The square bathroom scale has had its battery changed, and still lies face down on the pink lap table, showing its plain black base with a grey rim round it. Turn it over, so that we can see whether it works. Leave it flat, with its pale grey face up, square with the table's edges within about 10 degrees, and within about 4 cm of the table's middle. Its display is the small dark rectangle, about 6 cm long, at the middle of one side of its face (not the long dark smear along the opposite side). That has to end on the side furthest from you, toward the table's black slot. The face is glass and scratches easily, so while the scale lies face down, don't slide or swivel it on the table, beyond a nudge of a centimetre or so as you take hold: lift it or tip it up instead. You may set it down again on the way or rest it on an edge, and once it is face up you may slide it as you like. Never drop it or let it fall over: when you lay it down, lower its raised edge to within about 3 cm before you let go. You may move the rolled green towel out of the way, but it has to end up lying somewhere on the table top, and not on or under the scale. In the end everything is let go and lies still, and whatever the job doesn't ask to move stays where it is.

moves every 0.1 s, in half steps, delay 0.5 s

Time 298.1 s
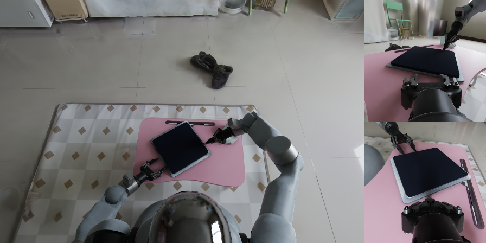C559 R533807398429570493488499599000e593698333 L474807372567535565572492431064e396740245

R502508494 L496508500
R502508494 L496508500
R502508494 L496508498
R502508494 L496508498
R502508494 L496508498
R502508494 L496508498
R502508494 L496508498
R502504494 L498502498
R502500494 L498496500
R497502492 L502496502
R493502490 L508496505
R493504490 L510498505
R495506492 L510498507
R495506492 L508498505
R493504490 L508498503
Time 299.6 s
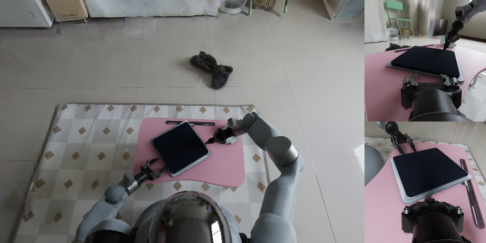C559 R533807397430571493489499599000e594698333 L474807372567536565572492431064e396740245

R491504489 L506498502
R491506489 L506498500
R491506487 L506498500
R491504487 L506498500
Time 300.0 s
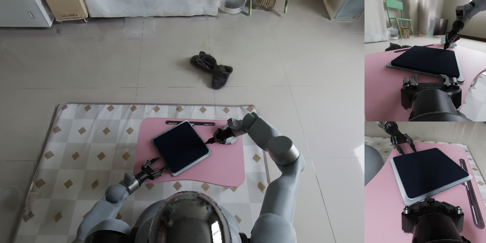C559 R533807398430571494489498599000e594697332 L475807373566536565572492431064e396740245

R491504489 L506498500
R491504489 L506498500
R491504489 L506498500
R491504489 L506498500
R491504489 L506498500
R491504489 L506498500
R491504489 L506498500
R491504489 L506498500
R491504489 L506498500
R491506487 L508496501
R489506485 L508492501
R487506483 L510490503
R485508481 L510488503
R485508479 L512486503
R482508477 L512484505
R482508477496496500500 L512482505
R482508475496494500500 L512482505
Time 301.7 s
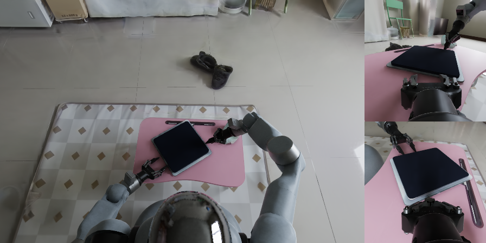C559 R533807398430571494490498599000e595697332 L475807373566537565572492431064e396740245

R482508475496494502500 L512482505
R482508475496494502500 L512482505
R482508475496494502500 L512482505
R482508475496494500500 L512482505
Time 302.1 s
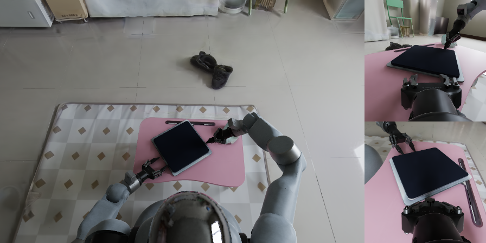C559 R533807398430571495491498600000e595697332 L475807373566538565572492432064e396740246

R482508475496494500500 L512482505
R482508475496496500500 L512482505
R482508475496496502500 L512482505
R482508475496494502500 L512482505
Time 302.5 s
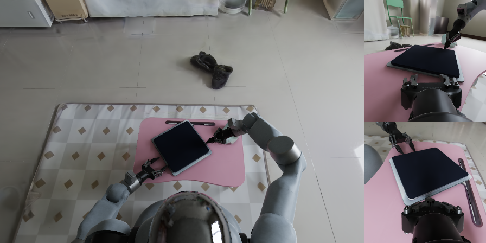C559 R533807398430571495491497600000e595697332 L475807373566538565573492432064e396740246

R482508475496494502500 L512482505
R482508475494494502500 L512482505
R482508475494494502500 L512482505
R482508475496494500500 L512482505
R482508475496494500500 L512482505
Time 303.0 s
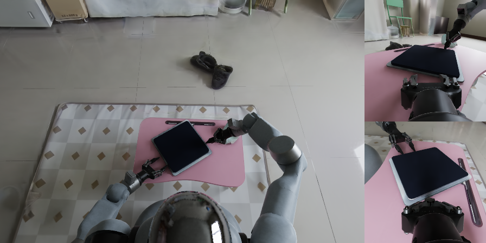C559 R533807398430572496491497600000e595696332 L475807373566538565573492432064e396740246

R482508475496496502500 L512482505
R482508475496496502500 L512482505
R482508475496494502500 L512482505
R482508475496494500500 L512482505
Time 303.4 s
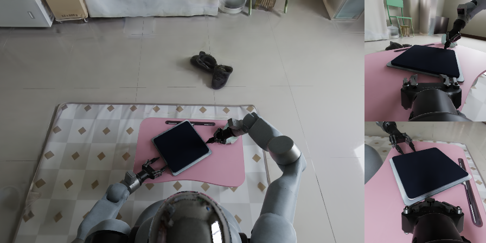C559 R533807398430571495490498600000e595697332 L475807373566538565573492432064e396740246

R482508475496494500500 L512482505
R482508475496494500500 L514480505
R482508475494494502500 L514478507
R482508475494494502500 L516474507
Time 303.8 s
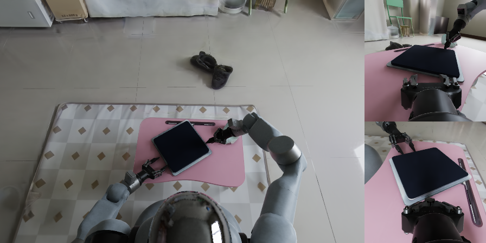C559 R533807398430571495491497600000e595697332 L475807373566538565573492432064e396740246

R482508475496496502500 L516472507
R480508475496496502500 L516468507
R480508475496494500500 L516466507
R480508475496494500500 L516464507506502498500
R480508475496494500500 L516460507506502498500
R480508475496494502500 L516458507506502496500
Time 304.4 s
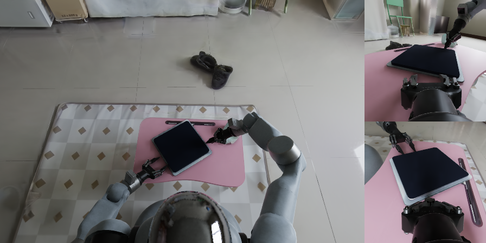C559 R534807398430571495491498600000e595697332 L475807373565539565573492432064e396740246

R480508475496494502500 L516460507504500494500
R480508475496494502500 L516462507499500488500
R480508475496494502500 L516460507497500484500
R480508475496494502500 L516462507495500484500
